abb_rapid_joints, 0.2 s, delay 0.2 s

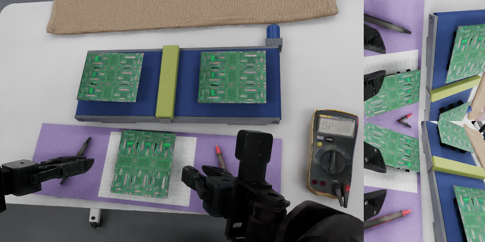R joints 18 -55 20 -133 -90 27 -30, 304 -105 62, 47 50 -72, 11 -85 -51, 31. L joints 20 59 -9 -128 91 37 17, 315 146 61, 41 -56 -72, -21 -82 52, 31. Camera 156 -200 752, 34 18 -92, 7 -98 -17
T_ROB_R: MoveAbsJ [18.3,-54.9,19.6,-132.7,-89.7,27.3,-30.3], vmax, fine, tool0;
T_ROB_R: g_MoveTo 31.2;
T_ROB_L: MoveAbsJ [20.2,59.1,-8.6,-127.6,90.9,37.0,17.1], vmax, fine, tool0;
T_ROB_L: g_MoveTo 31.5;

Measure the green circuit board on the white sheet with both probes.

T_ROB_R: MoveAbsJ [16.9,-58.4,22.3,-138.7,-82.1,32.3,-41.0], vmax, fine, tool0;
T_ROB_R: g_MoveTo 32.9;
T_ROB_L: MoveAbsJ [23.0,64.0,-8.5,-134.7,81.0,37.6,24.7], vmax, fine, tool0;
T_ROB_L: g_MoveTo 32.9;
